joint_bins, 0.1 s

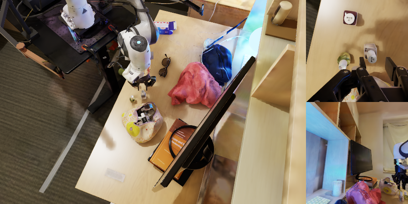R joints 5 34 -16 -109 14 141 27, 618 -120 96, 0 0 -100, 73 68 -1, 37. Camera 1074 -530 1138, -31 33 -89, 74 67 -1

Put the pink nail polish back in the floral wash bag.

128 129 128 128 128 128 128 110
